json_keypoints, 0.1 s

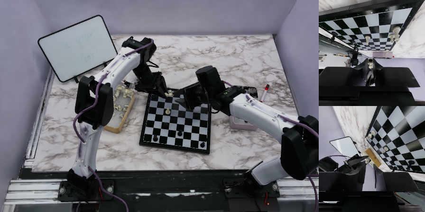R 318 -42 146, 53 43 -73, -70 -27 -67, 27. L 344 14 117, -22 -39 -90, 94 -34 -9, 18. Camera -169 45 953, 48 -1 -88, -2 -100 1
{"right": {"points": [254.2, -93.1, 233.0, 334.7, -35.3, 161.3, 302.0, -47.8, 129.9]}, "left": {"points": [370.8, 60.3, 224.6, 361.6, 7.6, 115.6, 326.3, 20.5, 118.9]}}

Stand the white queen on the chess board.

{"right": {"points": [259.6, -87.4, 237.1, 341.8, -28.5, 168.4, 310.6, -40.3, 136.5]}, "left": {"points": [370.8, 60.3, 224.8, 353.4, 10.6, 116.5, 334.7, 17.4, 118.2]}}
